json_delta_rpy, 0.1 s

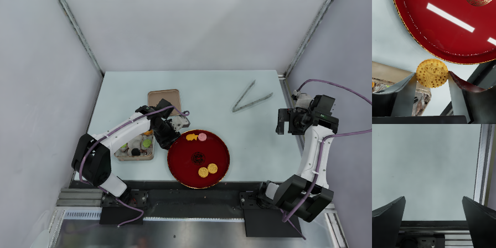R 254 -399 201, 56 0 -83, 1 -100 0, 85. L 232 123 106, 6 -32 -94, -88 -46 10, 47. Camera -169 6 959, 51 3 -86, 2 -100 -2

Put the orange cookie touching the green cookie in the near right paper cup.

{"left": {"position": {"x": 1.3, "y": 8.2, "z": 1.0}, "rotation": {"roll": -0.2, "pitch": 0.2, "yaw": -0.5}, "grip": 0.42}}
